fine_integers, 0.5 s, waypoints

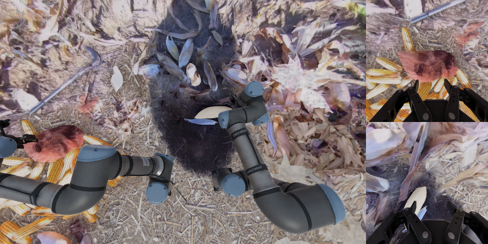R 434 -305 153, -8 -8 -99, -87 -48 11, 87. L 317 860 224, 0 0 -100, 34 -94 0, 74. Camera 214 93 1144, 17 -6 -98, -8 -100 4
43360,-30455,15288,26141,-15303,-366,8689,31707,86032,22371,-30930,-5482,28,7382

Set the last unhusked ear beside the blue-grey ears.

45642,-17254,12364,24190,-18575,881,8720,31713,86046,22390,-30921,-5479,17,7438
